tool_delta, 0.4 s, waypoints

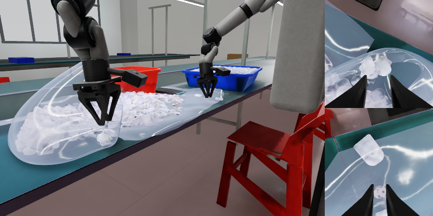R 196 200 911, 11 98 -16, -82 0 -57, 16. L -134 162 482, 9 100 -2, -26 0 -97, 31. Camera 213, 0 27 96, 100 0 0

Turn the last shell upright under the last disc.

R519494449492521516495 L517479440500497507501
